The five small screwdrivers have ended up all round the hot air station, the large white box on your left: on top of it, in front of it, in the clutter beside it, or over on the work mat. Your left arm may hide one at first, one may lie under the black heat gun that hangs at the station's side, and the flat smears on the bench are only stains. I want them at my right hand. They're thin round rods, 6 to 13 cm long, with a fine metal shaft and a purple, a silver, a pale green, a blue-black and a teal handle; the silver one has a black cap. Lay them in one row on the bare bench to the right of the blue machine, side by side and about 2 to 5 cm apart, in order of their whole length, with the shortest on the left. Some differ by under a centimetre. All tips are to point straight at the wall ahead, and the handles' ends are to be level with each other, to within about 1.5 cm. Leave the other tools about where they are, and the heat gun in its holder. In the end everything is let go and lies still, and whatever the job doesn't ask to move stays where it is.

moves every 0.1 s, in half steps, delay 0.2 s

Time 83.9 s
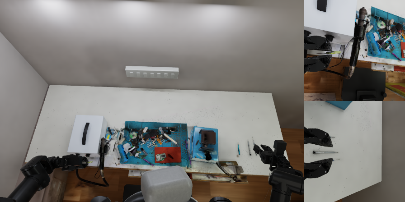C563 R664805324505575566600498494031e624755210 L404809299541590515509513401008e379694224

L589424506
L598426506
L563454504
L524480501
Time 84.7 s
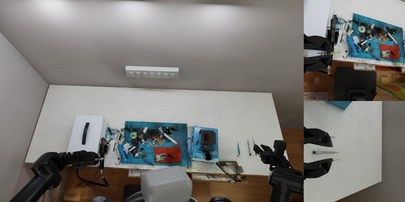C563 R664805324505575566600498494031e624755210 L424790300541590516508514401008e382686218

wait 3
L504502505e499504502
L513504514504502497493e494514508
L529508527505504494493e488526519
L542514540508504493493e482540529
L555516554511506492493e479554541
L571516562513508489493e479562552
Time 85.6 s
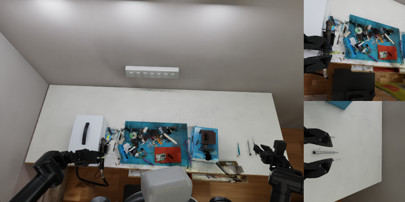C563 R664805324505575566600498494031e624755210 L428791303544588517507516402008e381689220

L587514571514510487493e483570568
L604510577514512487493e488574579
L622504582517514489493e496576593
L635496582520518488493e506574605
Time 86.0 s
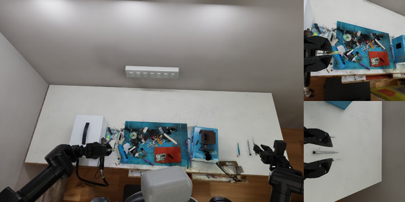C563 R664805324505575566600498494031e624755210 L444794316551583522503524403008e378702231

L649488578520520488493e519568614
L657480576521520491493e534558624
L670470567522522493493e547548631
L676462556525524495493e562534632
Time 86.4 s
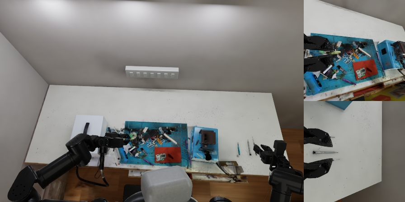C563 R664805324505575566600498494031e624755210 L471792332560576526494537407008e380715252

L680454545527526496493e576520630
L680450531528528499493e588506625
L678446519530526502493e599494617
L672444504532526503493e607480606
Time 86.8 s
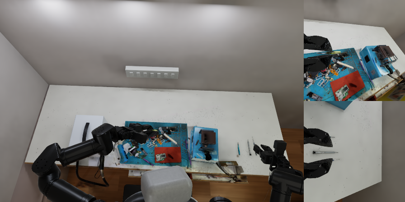C563 R664805324505575566600498494031e624755210 L506784343567569528480553418008e392721277

L665444492532526503493e610470592
L652448482531524505493e611464576
L641454472531524505493e610460562
L628458468529522504493e605458549
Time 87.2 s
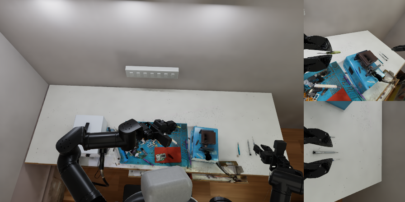C563 R664805324505575566600498494031e624755210 L539773344571564531466569436008e413718298

L611464466527518505493e599458536
L593468465527516505493e586460525
L578474467523516503493e575466517
L561482473519512503493e561472509
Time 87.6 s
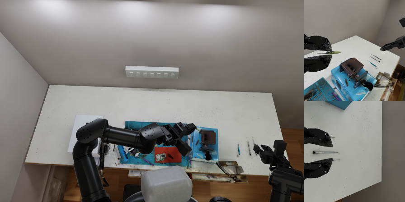C563 R664805324505575566600498494031e624755210 L563765337573559533456579456008e433710307

L543488482514508503493e545480505
L526494489508504502493e528488503
L509498500e511494501
L503500504
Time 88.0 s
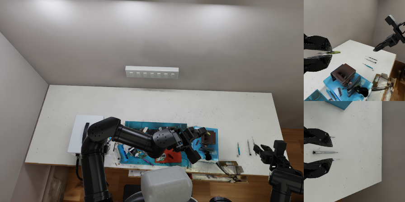C563 R664805324505575566600498494031e624755210 L575761332575557534451582469008e444705309

L500500504
hold
hold
hold
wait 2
